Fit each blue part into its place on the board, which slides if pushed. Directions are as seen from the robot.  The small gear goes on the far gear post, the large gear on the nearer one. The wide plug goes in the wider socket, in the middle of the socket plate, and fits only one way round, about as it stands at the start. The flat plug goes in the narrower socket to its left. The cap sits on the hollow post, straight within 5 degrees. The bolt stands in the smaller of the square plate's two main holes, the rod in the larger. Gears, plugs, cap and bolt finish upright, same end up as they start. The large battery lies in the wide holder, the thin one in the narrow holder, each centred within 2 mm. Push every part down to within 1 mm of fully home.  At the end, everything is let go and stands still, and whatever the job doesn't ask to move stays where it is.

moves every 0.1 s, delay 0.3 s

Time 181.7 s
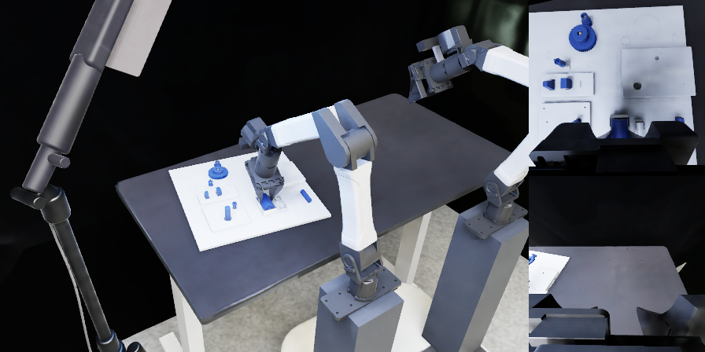C536 R619666577459564565584500554074 L502716514486592538593499536041

L512450504
L527459506500499501491
L541470507499498500491
L545482507
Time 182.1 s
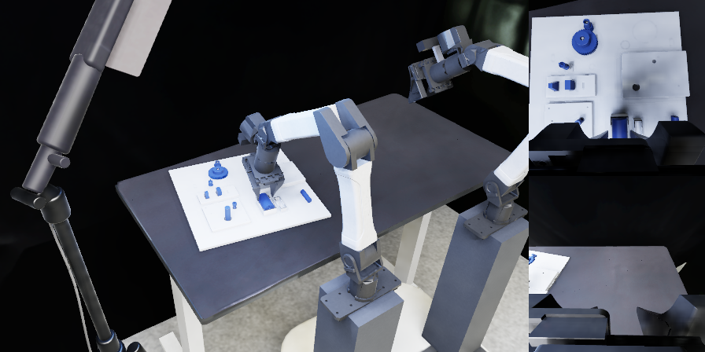C536 R619666577459564565584500554074 L501710515486592538593499536042

L545491506498496500500
L542495504498494500500
L538496502498494501500
L535501504500494501500
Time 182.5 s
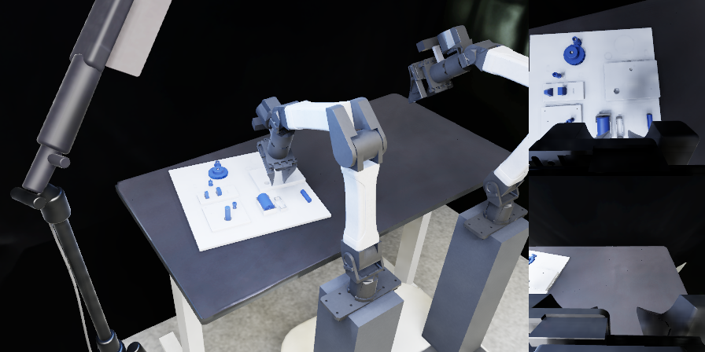C536 R619666577459564565584500554074 L514704521488591539595498532033

L530505504500494502500
L524507504501494502500
L516503505502494503500
L508504505503495503500
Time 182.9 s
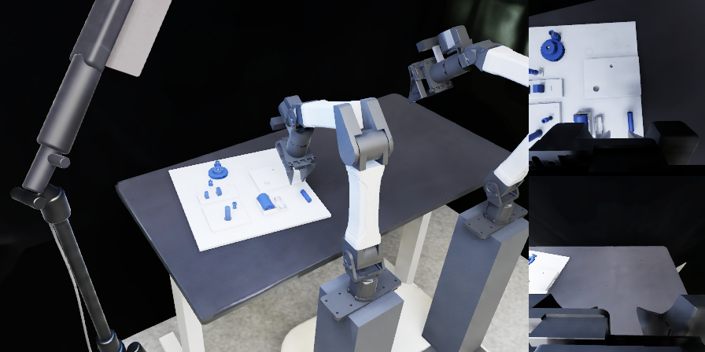C536 R619666577459564565584500554074 L527707523490593536594498533033

L503506503503495503500
L501508502502496503500
L502507502502497503500
L502506503502497503500
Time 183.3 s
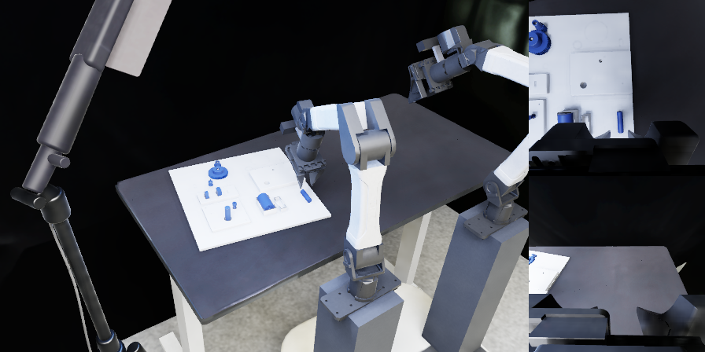C536 R619666577459564565584500554074 L532710524488593536593498536033

L502506503501498502500
L501507502501498502500
L500508501
L501509499
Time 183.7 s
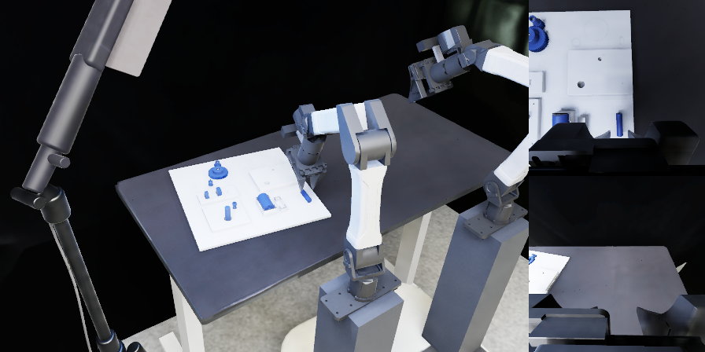C536 R619666577459564565584500554074 L532713524487592537593498537033

L501506499
L501503500
hold
hold
